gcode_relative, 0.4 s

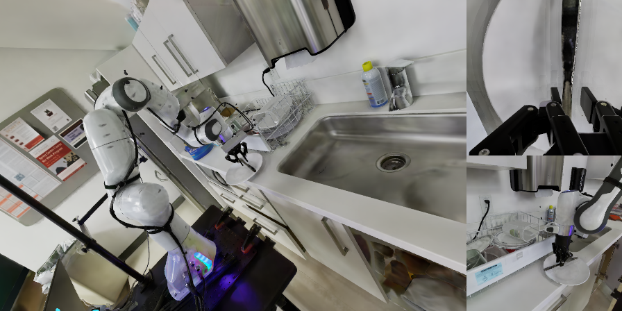R 465 247 43, -1 1 -100, -97 24 1, 28. Camera 82 -744 615, 31 85 -43, 66 -51 -55

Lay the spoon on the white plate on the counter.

G91 G1 X-1.8 Y-5.0 Z20.5 A-0.1 B0.1 C0.4 S56.4
